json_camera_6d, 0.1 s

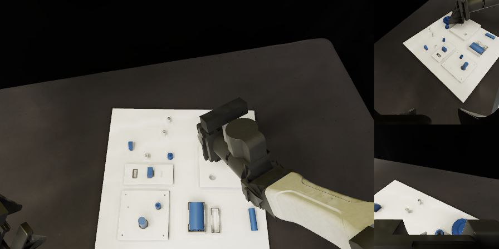R 46 27 756, -45 -49 75, 87 -42 25, 31. L -279 177 548, 49 -14 86, 71 63 -31, 74. Camera 744, 3 -46 -89
{"right": {"position": [0.046, 0.027, 0.756], "rotation": [-0.194, -0.765, -0.614, 0.871, -0.422, 0.251], "gripper": 0.031}, "left": {"position": [-0.279, 0.177, 0.548], "rotation": [0.496, -0.765, -0.410, 0.715, 0.628, -0.308], "gripper": 0.074}}

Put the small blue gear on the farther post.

{"right": {"position": [0.050, 0.029, 0.768], "rotation": [-0.204, -0.760, -0.617, 0.868, -0.432, 0.245], "gripper": 0.031}, "left": {"position": [-0.279, 0.176, 0.548], "rotation": [0.496, -0.765, -0.411, 0.714, 0.629, -0.307], "gripper": 0.074}}
